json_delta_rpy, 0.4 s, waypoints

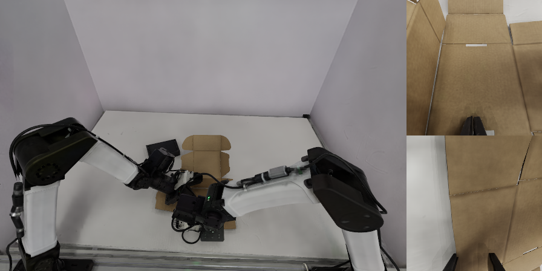R 151 -26 18, 37 -1 -93, 93 2 37, 25. L 251 40 15, 3 -77 -64, -100 -3 -1, 0. Camera -172 1 675, 75 1 -66, 2 -100 1

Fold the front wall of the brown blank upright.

{"right": {"position": {"x": 1.1, "y": 1.9, "z": 14.2}, "rotation": {"roll": 0.1, "pitch": 0.0, "yaw": -0.4}, "grip": 0.29}, "left": {"position": {"x": -1.2, "y": 1.8, "z": -1.8}, "rotation": {"roll": 1.1, "pitch": 0.7, "yaw": 0.5}}}
